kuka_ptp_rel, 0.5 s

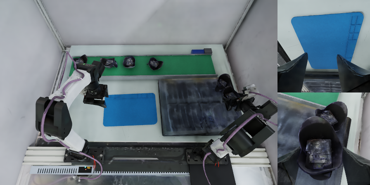R joints -55 81 31 11 -67 -42, 287 -459 115, 93 28 -24, 31 -94 10, 76. L joints -15 92 72 -74 -3 -102, 257 211 122, -3 5 -100, 100 -5 -4, 56. Camera -173 9 950, 50 2 -86, 1 -100 -2

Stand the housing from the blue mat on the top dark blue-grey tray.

R: PTP_REL {A1 0.02, A2 2.54, A3 -1.29, A4 3.48, A5 0.06, A6 0.14}
R: GRIP(62.0)
L: GRIP(56.1)
